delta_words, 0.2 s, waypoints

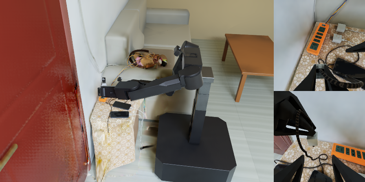R -185 1099 1595, -93 36 -11, -12 0 99, 52. L -253 1084 1568, -10 61 78, 99 1 13, 14. Camera 1239, 0 56 83, 100 0 0

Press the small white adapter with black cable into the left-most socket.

R right 1 up 3 near 12 ccw 1 open 1 L right 0 tipaway 0 close 14
